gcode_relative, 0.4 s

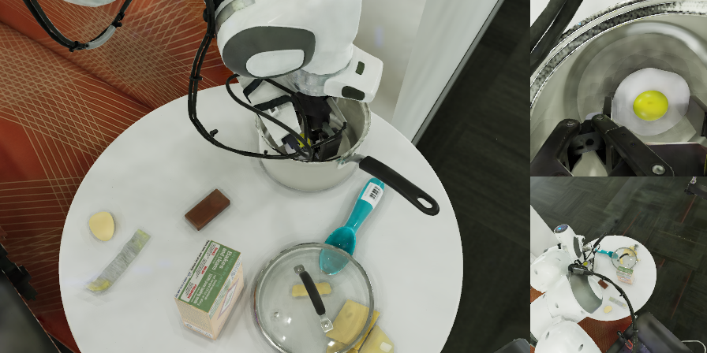R 678 -253 28, -3 2 -100, 25 97 1, 70. Camera 253 -644 875, 34 39 -86, 75 -66 0

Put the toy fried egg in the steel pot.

G91 G1 X0.2 Y0.1 Z-5.3 A-0.2 B-0.2 C-0.3 S30.0
